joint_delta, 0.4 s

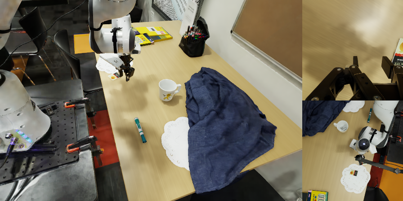R joints -16 43 40 -129 -63 152 45, 424 269 46, 2 3 -100, -49 87 2, 47. Camera 252 -468 650, 30 62 -72, 93 -36 8

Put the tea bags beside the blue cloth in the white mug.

R578491480494438524629501
